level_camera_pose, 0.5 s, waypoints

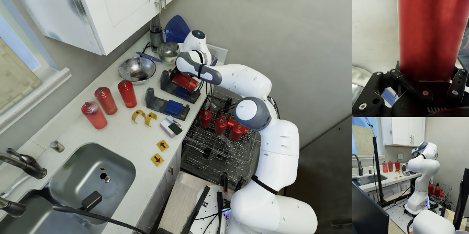R -10 764 841, -34 92 20, -51 -1 -86, 85. Camera 878, 0 83 56, 100 0 0
R497691460466592520449499414085

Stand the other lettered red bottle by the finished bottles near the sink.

R507678453449581529450500414060
